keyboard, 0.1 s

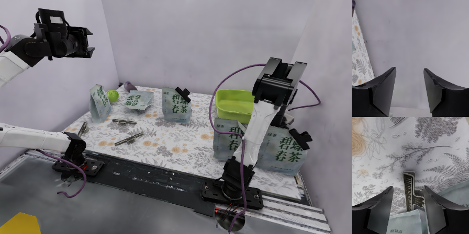R 401 544 587, 5 100 2, 47 -1 -88, 48. L -333 134 702, -15 9 99, 10 -99 11, 47. Camera 576, 0 57 82, 100 1 0

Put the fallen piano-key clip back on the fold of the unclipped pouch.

R> f2
